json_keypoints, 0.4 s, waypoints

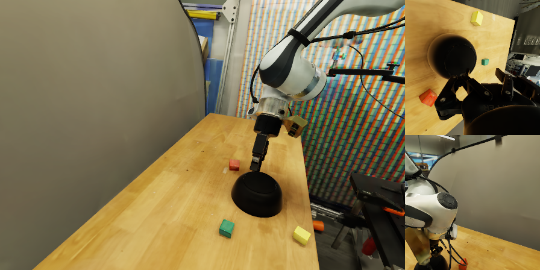R 514 -11 124, 1 59 -81, 0 81 59, 72. Camera 459 462 463, 40 -80 -45, -89 -46 3
{"arm": {"points": [513.3, -81.5, 220.6, 513.8, -47.6, 96.7, 514.1, 26.5, 151.1]}}

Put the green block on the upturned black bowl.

{"arm": {"points": [520.8, -2.5, 226.6, 522.0, -4.7, 98.0, 522.3, 82.2, 129.8]}}
